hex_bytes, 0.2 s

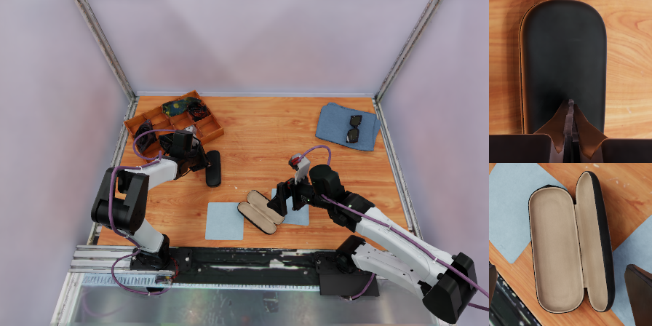R 101 801 336, -71 53 46, 68 38 62, 88. L -148 904 526, 34 71 62, 88 -47 6, 0. Camera 957, -1 87 50, 100 1 0

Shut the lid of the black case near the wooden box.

80080080080080080000081780D7F97E5836804FF6
